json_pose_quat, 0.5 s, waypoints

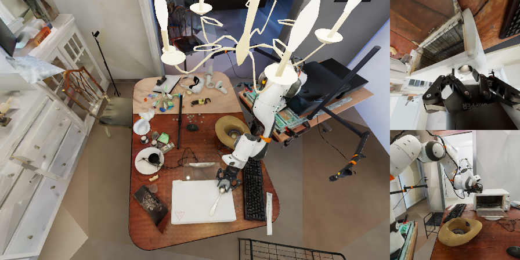R 741 435 214, 60 36 -72, -53 85 -1, 58. Camera 991 578 1195, -24 -49 -84, -90 43 0
{"arm": {"position": [0.741, 0.435, 0.214], "rotation": [0.362, -0.256, 0.891, 0.098], "gripper": 0.058}}

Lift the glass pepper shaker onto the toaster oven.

{"arm": {"position": [0.718, 0.421, 0.273], "rotation": [0.362, -0.257, 0.890, 0.101], "gripper": 0.057}}
